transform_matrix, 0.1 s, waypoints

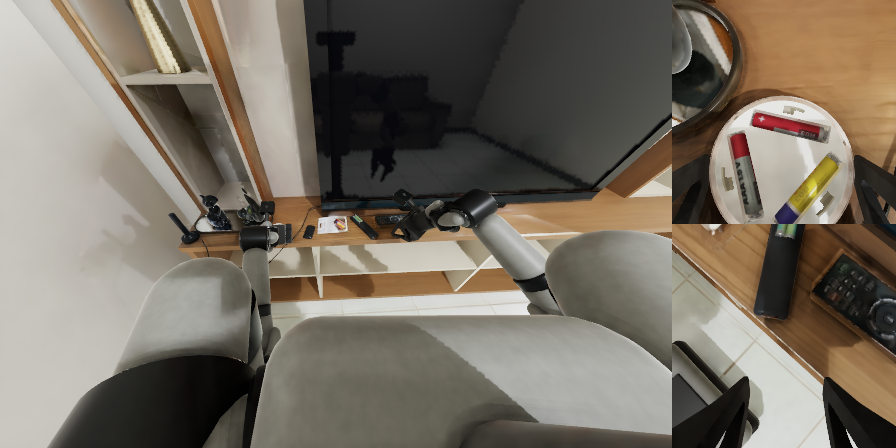R 479 -142 84, 41 40 -82, 70 -72 0, 46. L 526 284 17, 70 3 -71, 5 -100 0, 89. Base. Camera 64 61 543, 69 0 -72, 0 -100 -1
right matrix: 0.587 0.696 0.413 0.479 0.573 -0.718 0.396 -0.142 0.573 0.004 -0.820 0.084; gripper: 0.046
left matrix: 0.709 0.048 0.704 0.526 0.033 -0.999 0.034 0.284 0.705 -0.001 -0.710 0.017; gripper: 0.089
base: 0.000 0.000 0.000

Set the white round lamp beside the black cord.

right matrix: 0.590 0.698 0.405 0.478 0.569 -0.716 0.404 -0.141 0.572 -0.008 -0.820 0.083
left matrix: 0.713 0.060 0.699 0.517 0.040 -0.998 0.045 0.284 0.700 -0.004 -0.714 0.020; gripper: 0.090
